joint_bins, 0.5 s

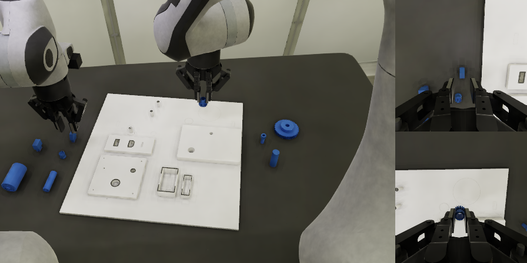R joints 17 16 -2 -130 1 146 -15, 521 -113 90, 0 0 -100, -27 -96 0, 14. L joints 4 15 -7 -137 4 152 -35, 496 224 62, -1 0 -100, -26 -96 0, 25. Camera -151 5 702, 67 -10 -74, -15 -99 0

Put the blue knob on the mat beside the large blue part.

113 121 121 117 130 132 104 1 127 128 129 128 127 128 128 75
